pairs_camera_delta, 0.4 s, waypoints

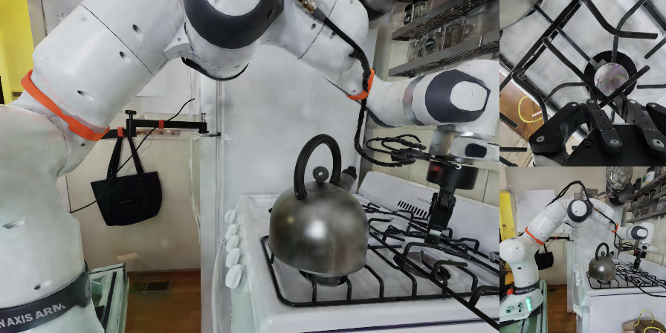R 382 151 463, -16 98 14, 64 0 77, 31. Camera 290, 3 -99 -17

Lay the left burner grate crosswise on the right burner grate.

position x=+9 y=+11 z=+7 rotation rx=+1.5 ry=-1.4 rz=-0.6 grip=-31
